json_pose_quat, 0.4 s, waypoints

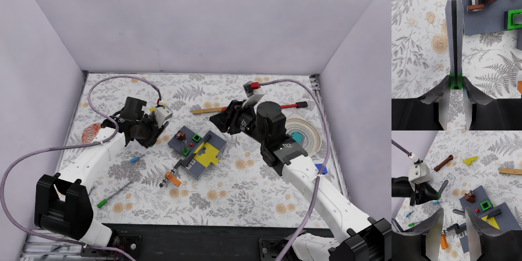R 371 -46 274, 69 66 -29, 45 -70 -55, 30. L 363 185 112, 37 -33 -87, -69 -72 -2, 16. Camera -5 10 909, 46 2 -89, 2 -100 0
{"right": {"position": [0.371, -0.046, 0.274], "rotation": [0.380, -0.800, -0.061, -0.459], "gripper": 0.030}, "left": {"position": [0.363, 0.185, 0.112], "rotation": [0.087, 0.896, -0.361, 0.242], "gripper": 0.016}}

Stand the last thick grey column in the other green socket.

{"right": {"gripper": 0.029}, "left": {"position": [0.384, 0.122, 0.160], "rotation": [0.137, 0.856, -0.369, 0.336], "gripper": 0.000}}
